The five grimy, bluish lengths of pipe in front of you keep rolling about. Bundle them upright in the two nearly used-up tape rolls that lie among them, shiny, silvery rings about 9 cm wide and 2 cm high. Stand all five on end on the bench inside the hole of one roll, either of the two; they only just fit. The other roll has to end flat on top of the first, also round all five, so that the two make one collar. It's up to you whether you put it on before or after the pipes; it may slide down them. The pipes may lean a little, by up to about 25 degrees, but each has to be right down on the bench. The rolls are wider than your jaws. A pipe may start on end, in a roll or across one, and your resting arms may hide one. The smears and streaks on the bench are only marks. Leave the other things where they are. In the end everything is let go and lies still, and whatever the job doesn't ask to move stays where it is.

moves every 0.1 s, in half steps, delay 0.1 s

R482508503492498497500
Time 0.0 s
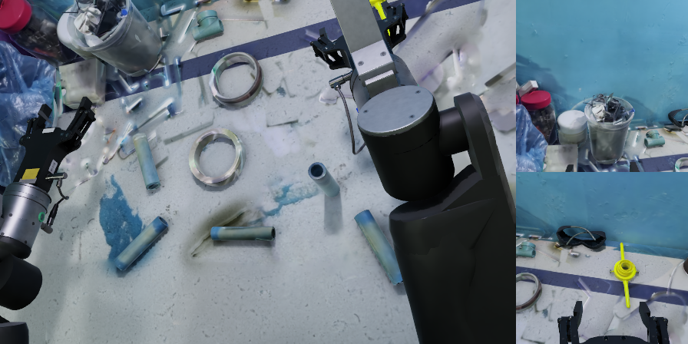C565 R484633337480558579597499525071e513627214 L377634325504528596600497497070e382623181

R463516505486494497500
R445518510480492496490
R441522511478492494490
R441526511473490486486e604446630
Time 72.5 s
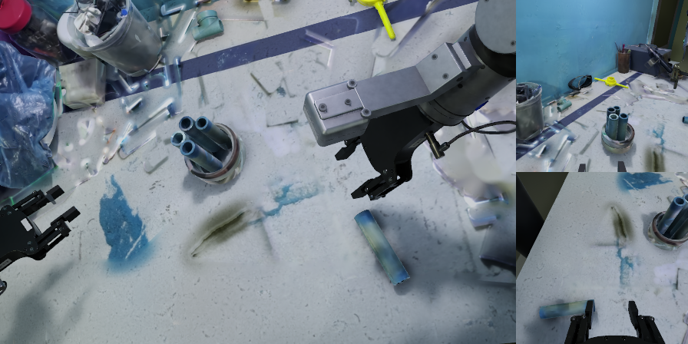C565 R480641290439575474462501592044e564560247 L380631287570536562567498426043e317549196

R500504498507478490500 L473490506502504504500
R506510494509470487500 L498498502
R502510494509466487500
R502510494509466487500
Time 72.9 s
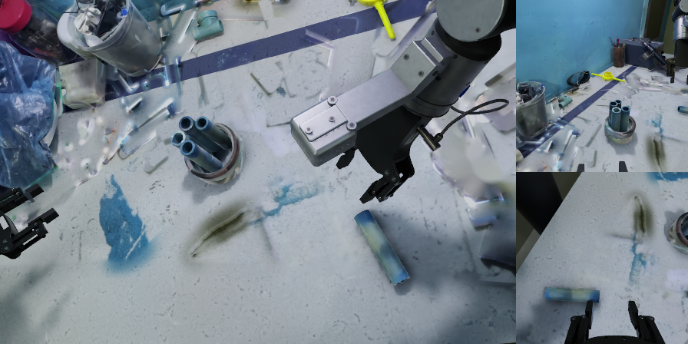C565 R481643289452581468445500583044e561560253 L377630288570537562566500425043e318546195

R505512492511464487500
R505512492511464487500
R503512490513466487500
R503512490513464489500
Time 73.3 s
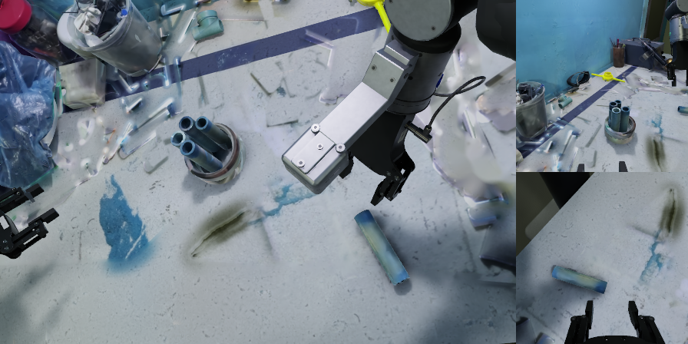C565 R482645288467588465428500569044e558559259 L377630288570537561566500425043e318546195

R503510488513464491500
R503512490515464491500
R503512488515464491500
R503512486515464491500e484474519
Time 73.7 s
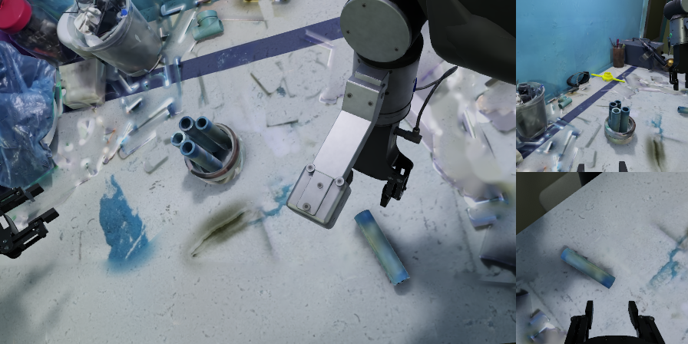C565 R483648287482593469413500549044e555558262 L377630288570536561566500425043e318546195

R503512488515466493500e487470517
R507508490517464493500
R505510490516464495500
R503512488516464497500
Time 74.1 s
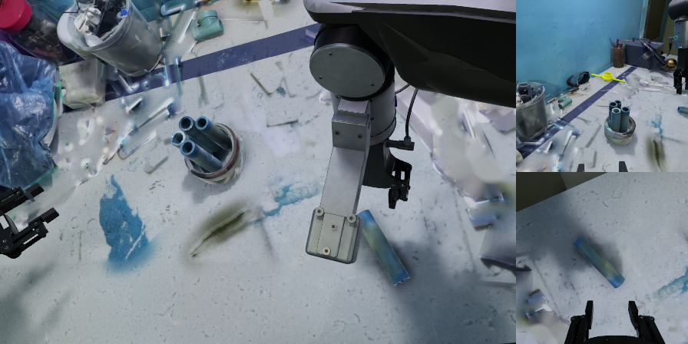C565 R485650285494597477403500526044e553555265 L377630288570536561566500425043e318546195

R503512488516466497500e496482504
R503510486516466499500e498480502
R505510488518464499500
R505510488516466499500
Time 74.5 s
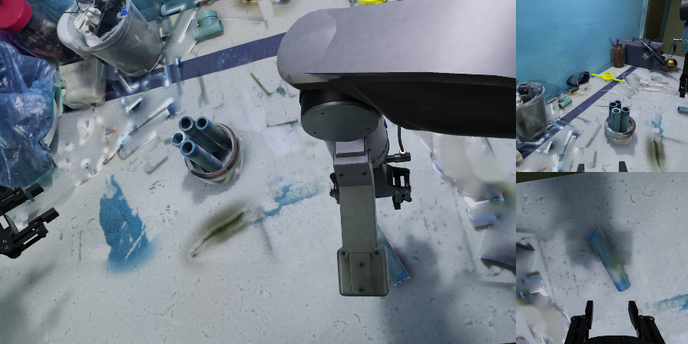C565 R486653284500600491400500498044e553553265 L377630288570536561566500425043e318546195

R503512484516466501500
R503512484516466503500
R503508484506480502500
R503508486506482502500
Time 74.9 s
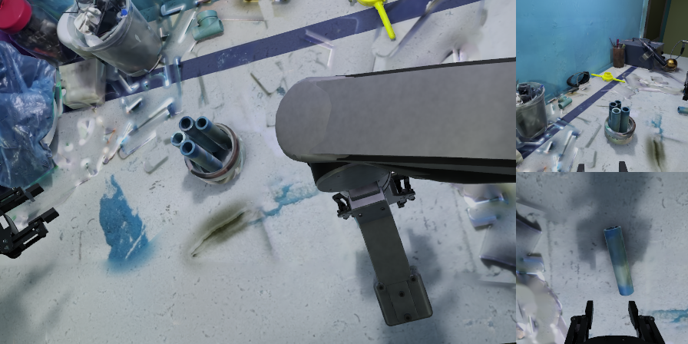C565 R487655283500600501402500478044e555553263 L377630288570536561566500425043e318546195

R505512492514472505500
R503510484508480503500
R503510482506482504500
R503510490511472507500
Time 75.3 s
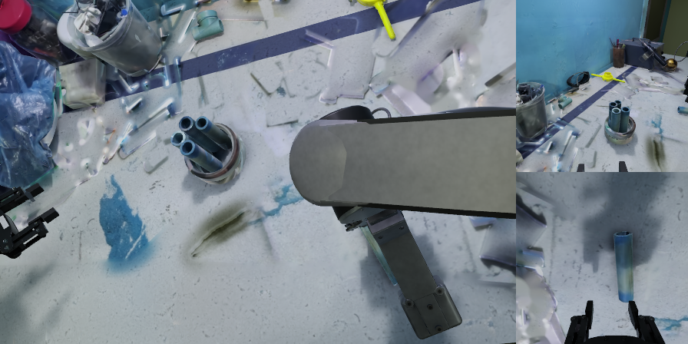C565 R487657282497600509407500463044e557554259 L377630288570536561566500425043e318546195

R505508484506480504500
R503504488
R500502496
R500502496
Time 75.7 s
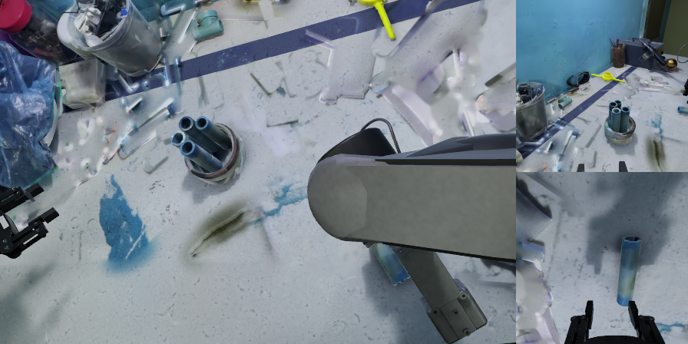C565 R487658281493599513411500454044e560555256 L377630288570536561566500425043e318546195

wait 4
R501512486
R502522474
R504526454
R504524450
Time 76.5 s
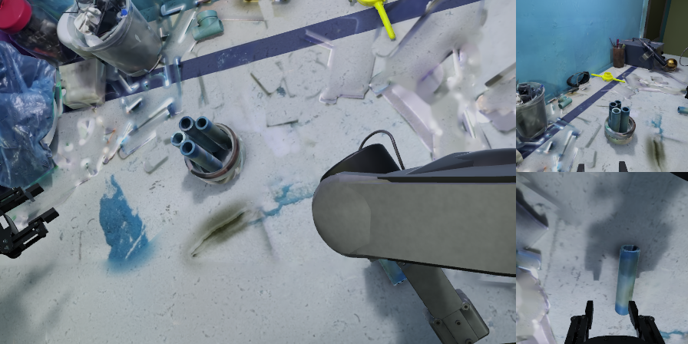C565 R488661276493599513412500453044e560557255 L377630288570536561566500425043e318546195

R503516462e509524483
R502514470e507524485
R502514472
R502512472
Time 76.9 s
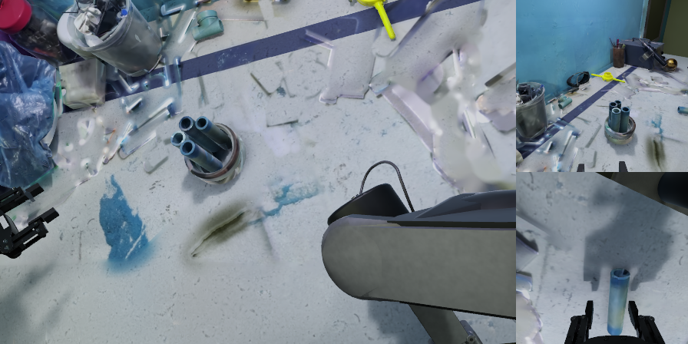C565 R488664270493599512412500453044e562560252 L377630288570536561566500425043e318546195

R501512482496502500500
R501506492
Re502512494
Re503512492
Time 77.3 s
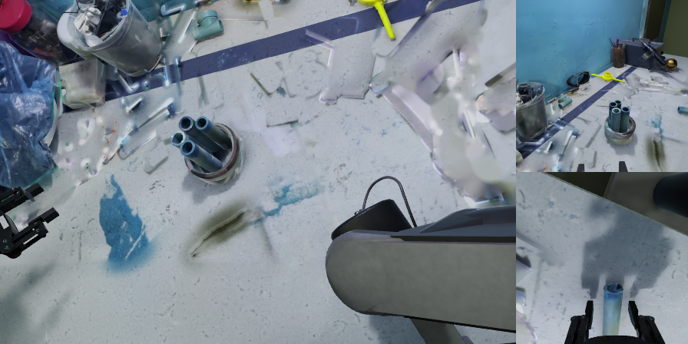C565 R488666267493599510412499453044e562561252 L377630288570536561566500425043e318546195

hold
hold
hold
hold
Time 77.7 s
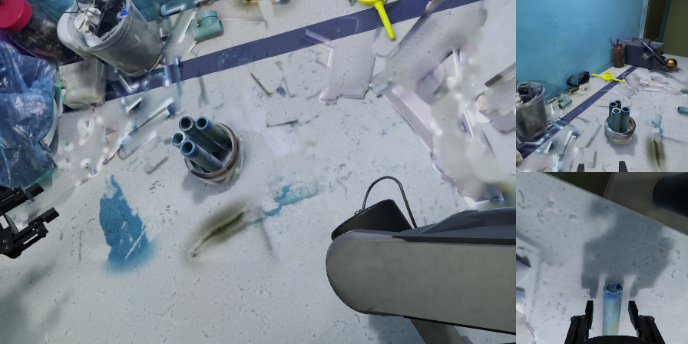C565 R489666267493599510411499454044e562562251 L377630288570536561566500425043e318546195

hold
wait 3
R498504502504500498500
R496508502506502498500
R492512497
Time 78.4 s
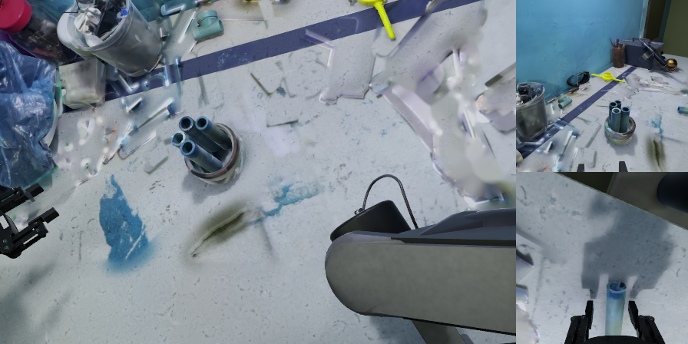C565 R488666268494599514411501455044e562563251 L377630288570536561566500425043e318546195

R494514496
R496512500
R498506498498498500460
R498502496500498500460
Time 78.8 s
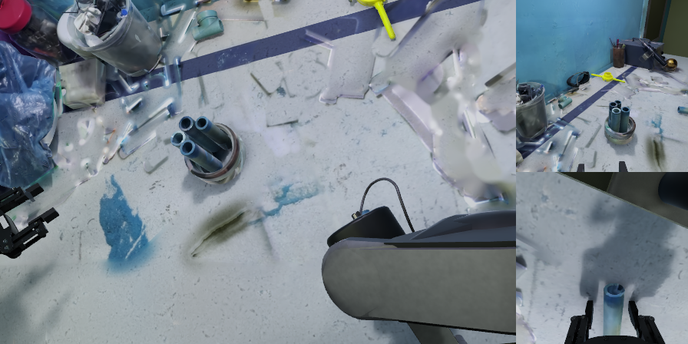C565 R488668268494599514411501454038e561564253 L377630288570536561566500425043e318546195

R498502496500500500469
R498500496498500502479
R498500496498500502479
R500500498500500500478
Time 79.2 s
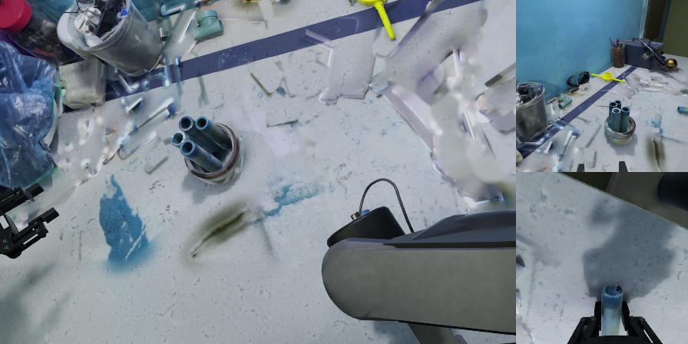C565 R487668268494599513411501454023e561564253 L377630288570536561566500425043e318546195

hold
hold
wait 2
R497492512
R496484526
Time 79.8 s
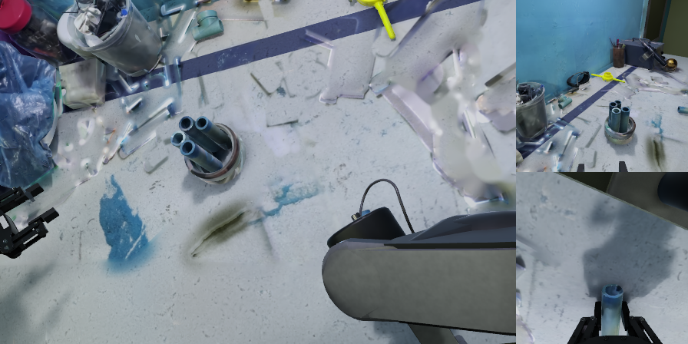C565 R488668268494599513411501454023e561564253 L377630288570536561566500425043e318546195

R493476544498504500490
R490474547498506500490
R486474547496512496490
R483476539492518493490
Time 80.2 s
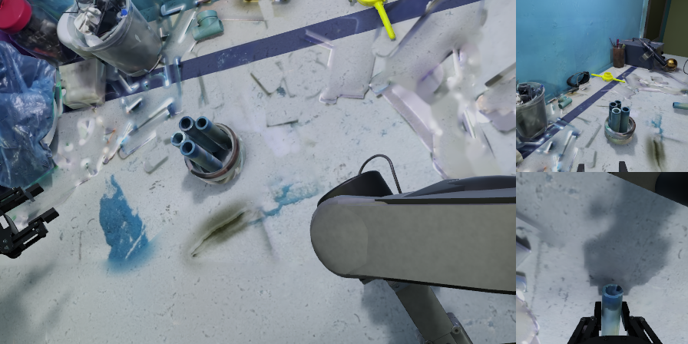C565 R487664273495599509409500458023e559563256 L377630288570536561566500425043e318546195

R477480534488524495490
R478484526484530495490
R478486526484530495490
R476486526484530495490
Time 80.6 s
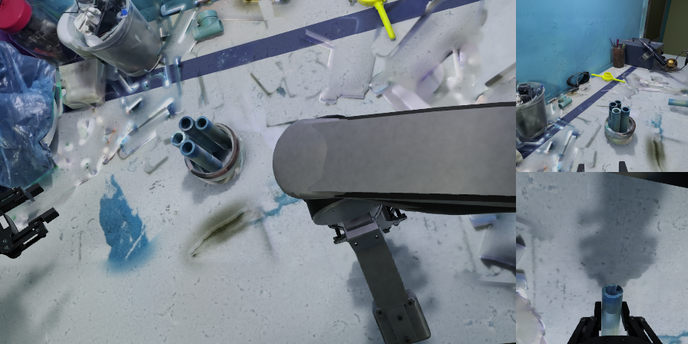C565 R483661277501600498403500475023e553562264 L377630288570536561566500425043e318546195

R476486524482532497490
R476486524482532499490e467478536
R476486524482532499490e469474532
R480486525482530499490
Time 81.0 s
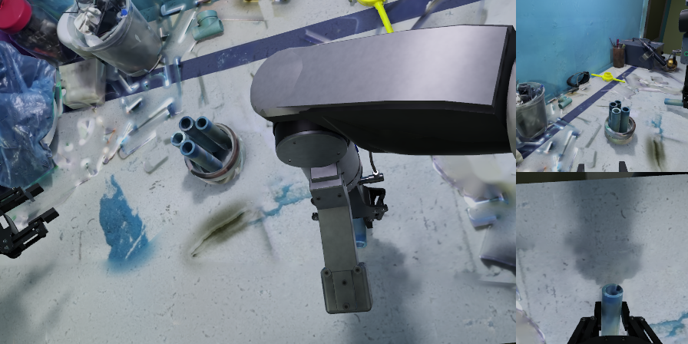C565 R478659279500598482400500498023e547560271 L377630288570536561566500425043e318546195

R480488523482530501490
R478488522482532503490
R476488520482534505490e481482515
R479488518482534505490e483478515
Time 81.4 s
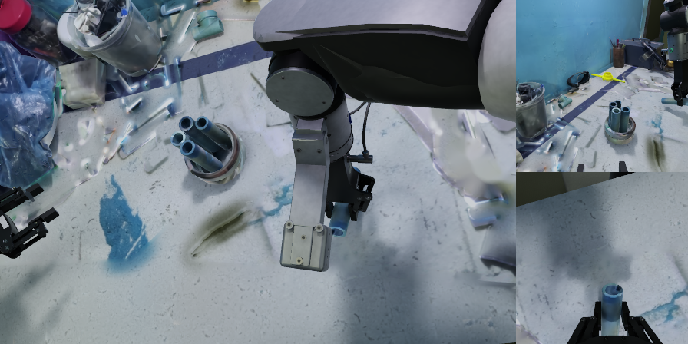C565 R474656282493595468402500521023e544559274 L377630288570536561566500425043e318546195

R482488523482532505490
R480488523481532507490
R481488519483532509490
R479488516483532511490
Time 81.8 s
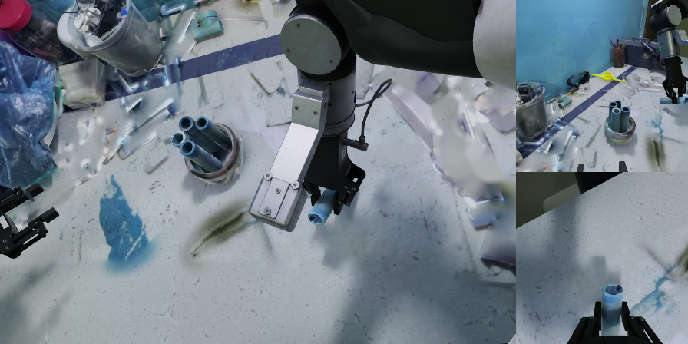C565 R469654285481589458410501543023e542557276 L377630288570536561566500425043e318546195

R479488518483532511490e500494500
R479488518483534511490e500494500
R481488519485532511490
R481490519485532513490
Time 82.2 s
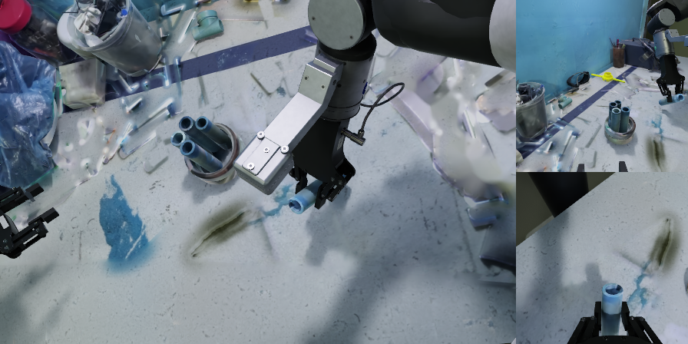C565 R464651287463580453422501562023e543558275 L377630288570536561566500425043e318546195

R481490517485532515490
R481488519487534517490
R481488519487534517490
R481488517487534517490
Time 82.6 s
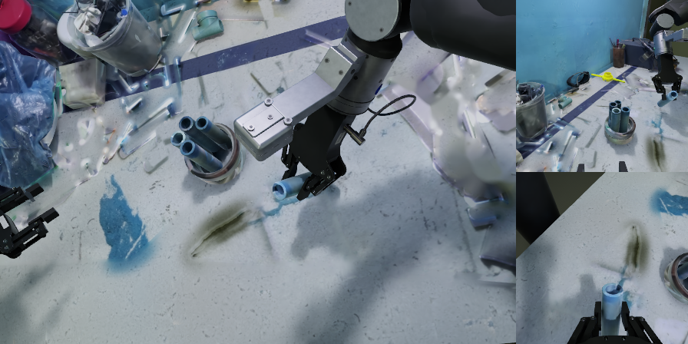C565 R460649290444570456438500579023e546560273 L377630288570536561566500425043e318546195

R479488516489532517490
R479488514490532519490
R477488512492532519490
R479488510492532521490
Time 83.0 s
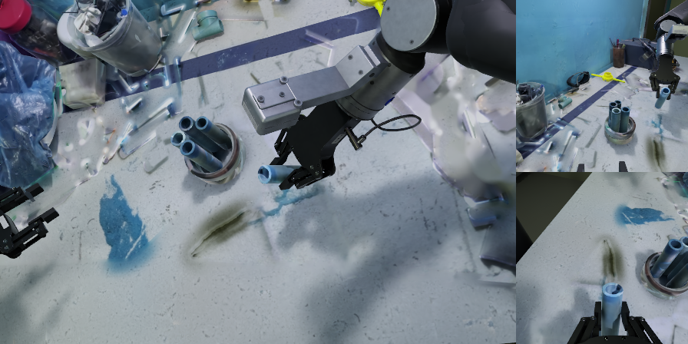C565 R455646294427559466458500591023e550563268 L377630288570536561566500425043e318546195

R479486512492532521490
R481486513492532521490
R479486512494532522490
R479486510496532522490
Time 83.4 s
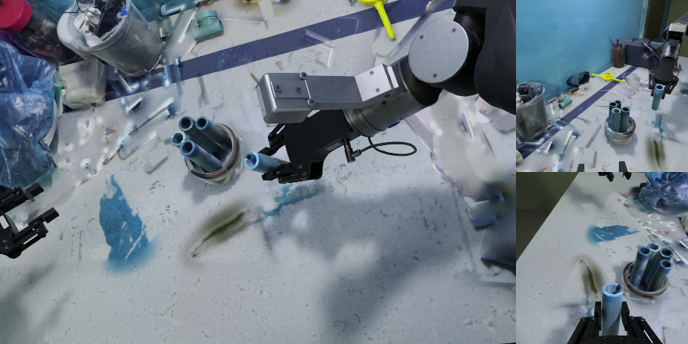C565 R451644297413545483481500598023e554566263 L377630288570536561566500425043e318546195

R479486508498530522490
R479486510498530522490
R479486510498532522490
R477486510500532522490
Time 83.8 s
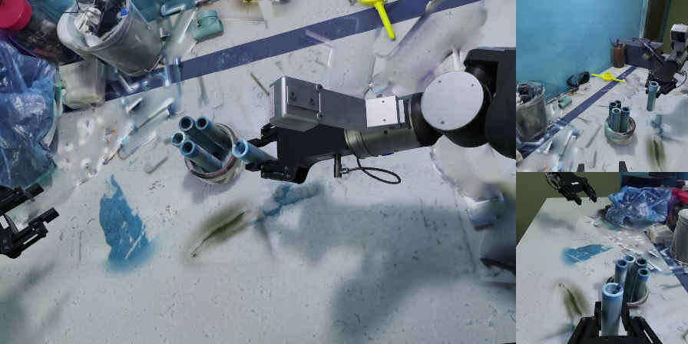C565 R446641301405529507507500600023e556570259 L377630288570536561566500425043e318546195

R477486508502530522490
R477486508504530522490e499534486
R471490508502528520490e492538493
R467494507503524518490
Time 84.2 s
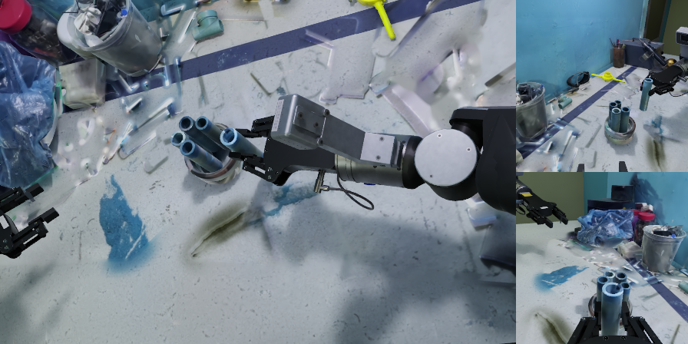C565 R443639304405516527527499596023e556574257 L377630288570536561566500425043e318546195

R459500511503516514490
R459502513501512510490
R469502514502508506490
R475502510
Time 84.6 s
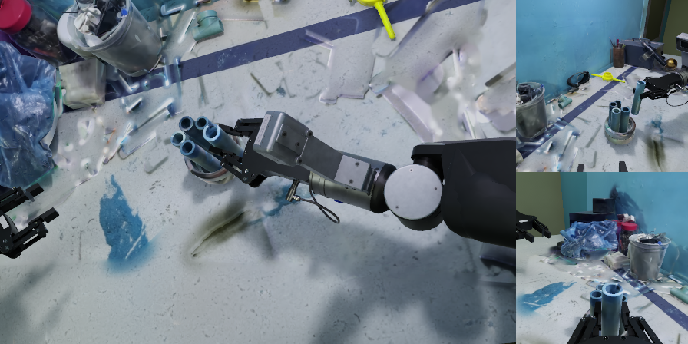C565 R435639306408508538539500592023e552581260 L377630288570536561566500425043e318546195

R479502512
R479502512
R483502511
R485502509
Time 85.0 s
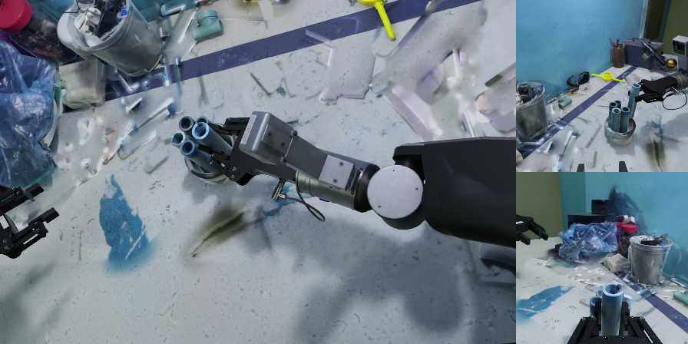C565 R432640307408507538539500592023e549583262 L377630288570536561566500425043e318546195

R487500511
R487500511
R487500511502502502490
R491500507
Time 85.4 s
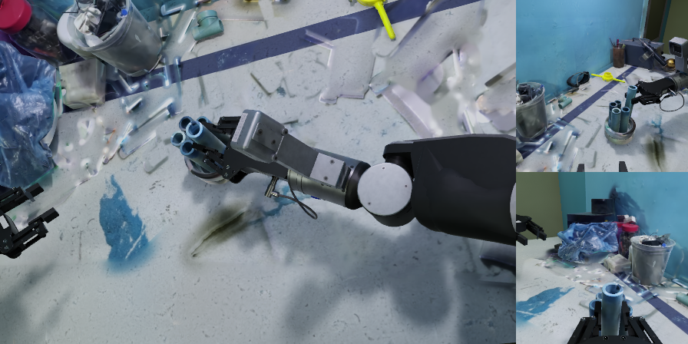C565 R429641309408507539539500592023e547585263 L377630288570536561566500425043e318546195

R496498504
R500496504
R500496504
R500496504
R500496504
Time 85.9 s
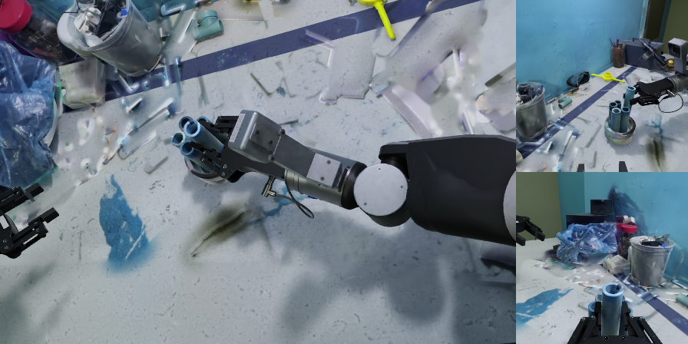C565 R428641309408506539539500592023e546585263 L377630288570536561566500425043e318546195

R500498502
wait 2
R500504500
R500508500
R500514498
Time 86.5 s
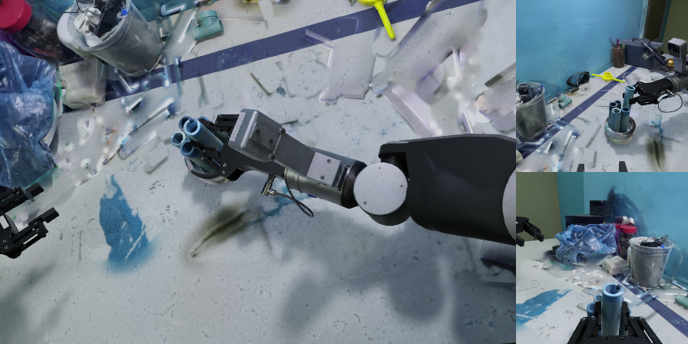C565 R428641310408506539540500592023e546586264 L377630288570536561566500425043e318546195

R498516498
R500514498
R500514498
R500516498
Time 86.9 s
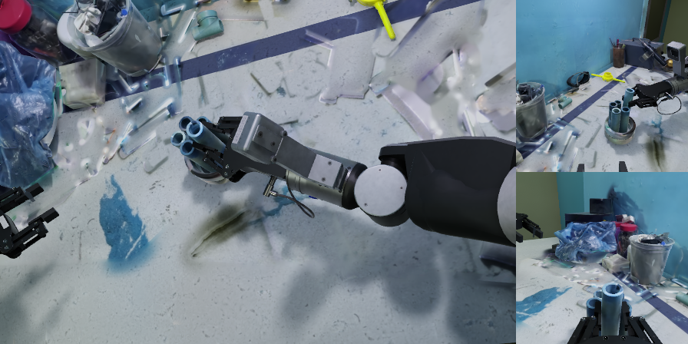C565 R428643310408506540540500592023e545587264 L377630288570536561566500425043e318546195

R500514496
R500516496
R500518496
R498518496
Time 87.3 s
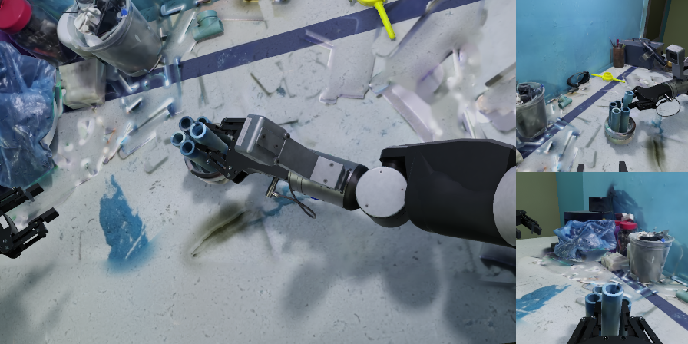C565 R428645310408506540540500592023e544588264 L377630288570536561566500425043e318546195

R498516496
R500516496
R500516494
R500518494
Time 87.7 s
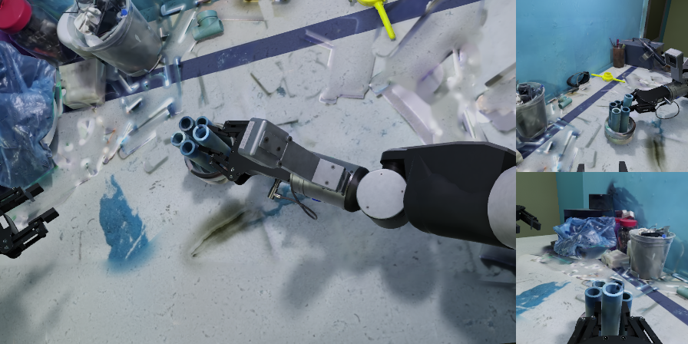C565 R428648310408506540540500592023e543590264 L377630288570536561566500425043e318546195

R500518496
R500518496
R500516496
R500514496
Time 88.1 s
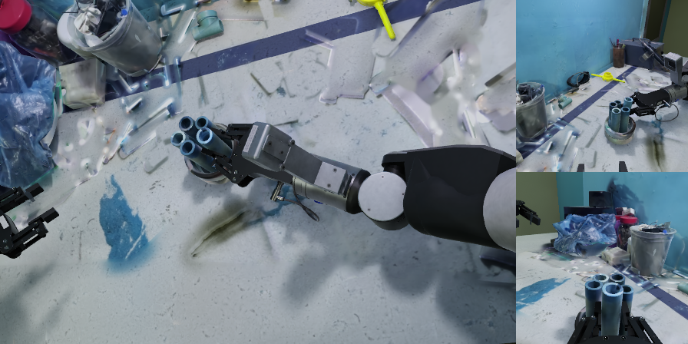C565 R428650310408506540540500592023e542591264 L377630288570536561566500425043e318546195

R500510496
R500506496
R500504496
R500502496
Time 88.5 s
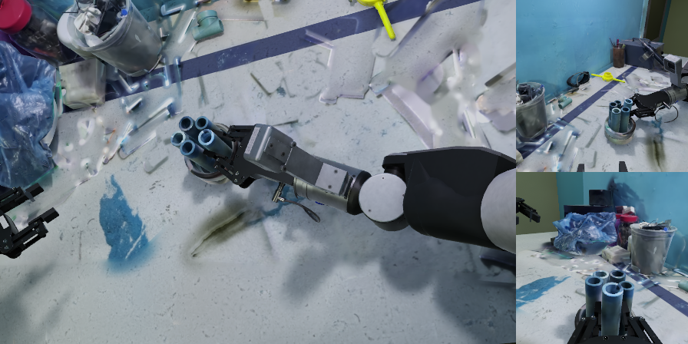C565 R428652310408506540540500592023e541592264 L377630288570536561566500425043e318546195

hold
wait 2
R498500500500500500514
R500500500500500500507
R500500500500500500505
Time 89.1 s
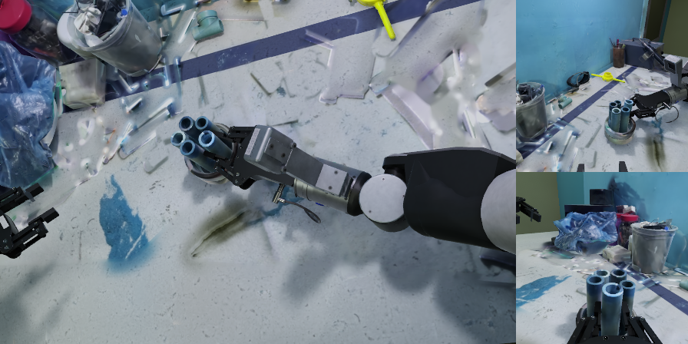C565 R428652309408506539540500592027e541592264 L377630288570536561566500425043e318546195

hold
hold
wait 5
R513494493
R525488488
